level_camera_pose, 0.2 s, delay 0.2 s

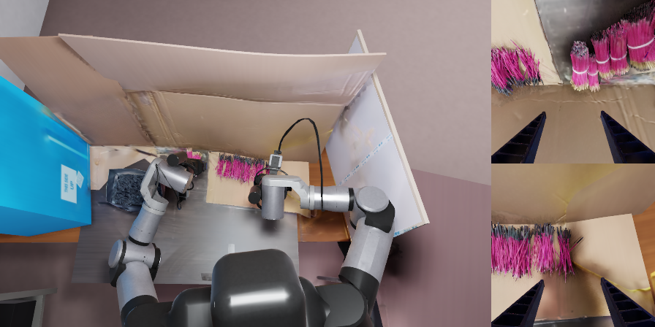R 96 1137 316, 8 87 49, 99 0 -16, 70. L -209 1131 383, 6 91 41, -99 1 13, 70. Camera 1261, -1 95 32, 100 1 0
R524784329508587549599500484070 L448783346506591541401501513070

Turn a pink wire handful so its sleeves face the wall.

done
